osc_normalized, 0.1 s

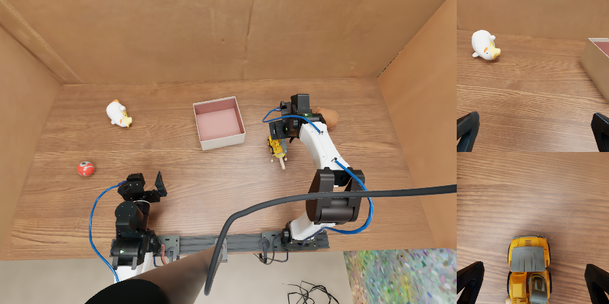R 410 -255 115, 39 6 -92, 15 -99 0, 84. L 227 255 150, 96 5 -29, 7 -100 6, 93. Camera 5 -16 893, 38 -3 -92, -4 -100 1

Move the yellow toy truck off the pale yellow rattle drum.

[-0.012, 0.003, -0.038, 0.005, 0.013, -0.005, -0.61, 0.000, 0.000, 0.000, 0.000, 0.000, 0.000, -1.00]
